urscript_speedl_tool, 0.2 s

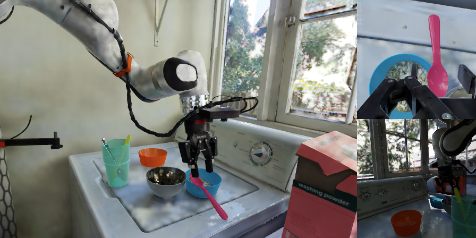R 85 251 574, 17 96 -20, -75 -1 -66, 55. Camera 348, 1 17 98, 100 -6 0

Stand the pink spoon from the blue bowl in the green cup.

speedl(in_tool([-0.010, -0.001, 0.037, 0.01, -0.01, -0.02]), a=5)
rq_move(86)
